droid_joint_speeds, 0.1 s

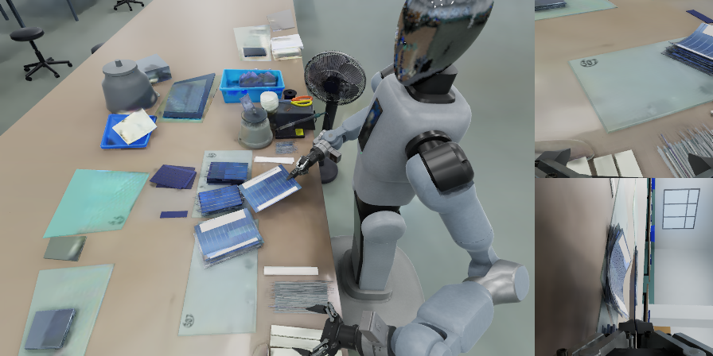R joints -100 47 25 111 -73 25 24, 326 -126 75, 67 73 -12, 8 9 99, 2. L joints 97 -69 -88 -115 -8 29 71, 300 451 109, 75 -30 -60, -38 -93 -1, 103. Camera 369 714 927, 4 -70 -71, -100 -5 0

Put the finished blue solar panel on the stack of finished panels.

[0.34, 0.14, -0.28, 0.01, 0.06, -0.10, -0.35, 1.00, 0.00, 0.00, 0.00, 0.00, 0.00, 0.00, 0.00, 0.00]
